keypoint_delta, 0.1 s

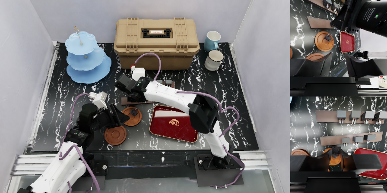R -41 854 479, -2 81 59, 100 1 1, 31. L -100 823 355, 63 45 64, 69 -71 -18, 49. Camera 946, 0 87 49, 100 0 0

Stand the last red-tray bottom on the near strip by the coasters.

R487508526505497500483496504 L500500500503497499497503501
